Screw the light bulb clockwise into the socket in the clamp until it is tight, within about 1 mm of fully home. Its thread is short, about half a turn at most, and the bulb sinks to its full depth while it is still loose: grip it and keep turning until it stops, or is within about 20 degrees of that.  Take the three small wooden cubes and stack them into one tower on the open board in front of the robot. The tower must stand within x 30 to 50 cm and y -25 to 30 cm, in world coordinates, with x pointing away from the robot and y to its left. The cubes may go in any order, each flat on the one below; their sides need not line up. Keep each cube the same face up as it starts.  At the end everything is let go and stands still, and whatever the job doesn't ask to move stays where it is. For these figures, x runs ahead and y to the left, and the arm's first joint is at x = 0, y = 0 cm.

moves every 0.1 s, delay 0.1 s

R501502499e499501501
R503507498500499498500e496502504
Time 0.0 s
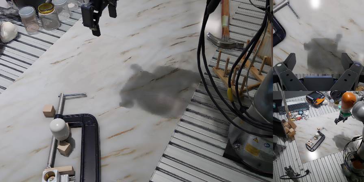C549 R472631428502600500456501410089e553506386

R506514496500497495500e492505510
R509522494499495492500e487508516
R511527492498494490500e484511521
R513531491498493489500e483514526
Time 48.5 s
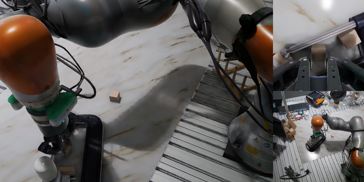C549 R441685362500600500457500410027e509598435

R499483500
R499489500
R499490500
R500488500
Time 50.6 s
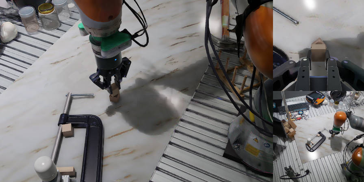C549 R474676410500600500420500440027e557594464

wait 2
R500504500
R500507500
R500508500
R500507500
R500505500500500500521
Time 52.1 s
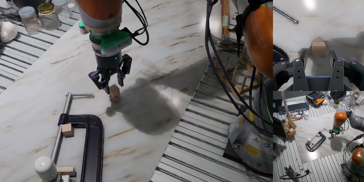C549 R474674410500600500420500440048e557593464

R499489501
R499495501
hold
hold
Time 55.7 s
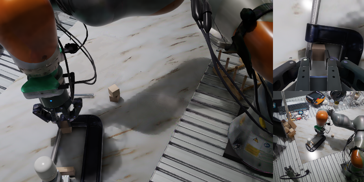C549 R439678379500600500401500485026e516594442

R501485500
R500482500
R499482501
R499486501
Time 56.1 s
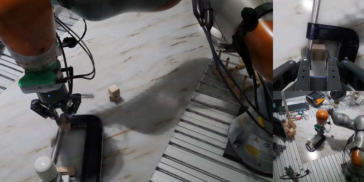C549 R439672379500600500401500486026e516592442

R499492500
R500497500
R500498500
R501498500
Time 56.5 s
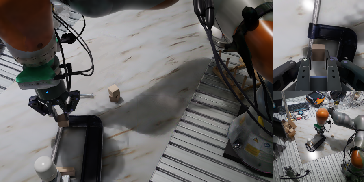C549 R439671379500600500401500486026e516590442

R501498500
R501498499
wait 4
R504499505e504500504
R514498520e518499515
R528496538e537498528
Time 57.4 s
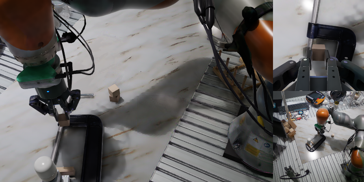C549 R440670380500600500401500485026e519590443

R542495553e554497538
R552494559e566497540
R557495559e572497537
R555496551e570497530
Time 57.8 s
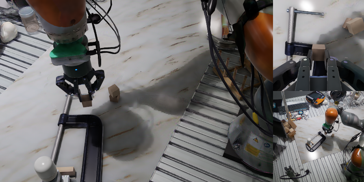C549 R457668397500600500401500484026e537589455

R547497540e559498521
R531498526e539499512
R514499512e518500505
R504500504
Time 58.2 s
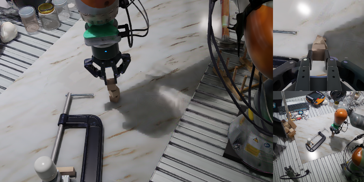C549 R473667411500600500401500485026e557589463

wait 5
R500504500
R500507501
R500508501
R500507500
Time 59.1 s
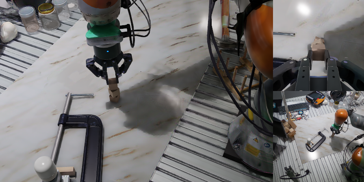C549 R473669411500600500401500486026e558589464

R499504499500500500534
R499502500500500500534
R499501500500500500534
R499500500500500500525
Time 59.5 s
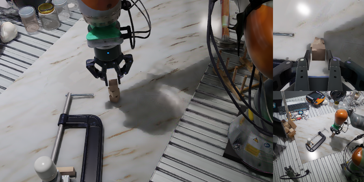C549 R473669411500600500401500486047e558589464

R499494500500500500512
R499488500
R499484500
R499484501
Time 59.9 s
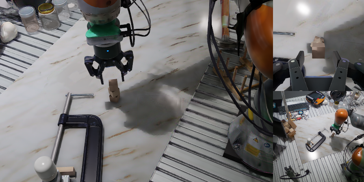C549 R473666411500600500401500486060e558588464

R499484501
R499483501
R499483500
R498489501e501485498
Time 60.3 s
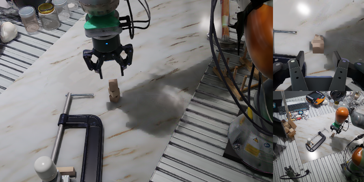C549 R474660411500600500401500486060e558585463

R498496501e502488498
R499499502
hold
hold
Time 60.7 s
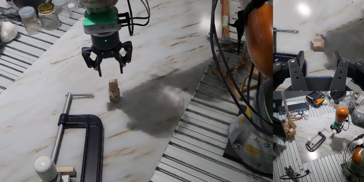C549 R473659411500600500401500485060e558582463

hold
hold
hold
hold
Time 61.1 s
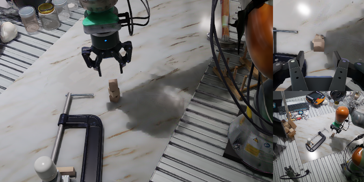C549 R473659411500600500401500485060e558582463

hold
hold
hold
hold
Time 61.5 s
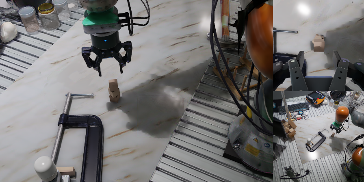C549 R473659411500600500401500485060e558582463

hold
hold
hold
hold
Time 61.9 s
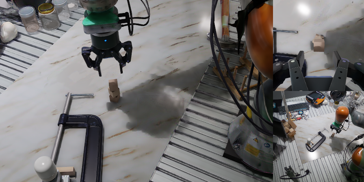C549 R473659411500600500401500485060e558582463

done
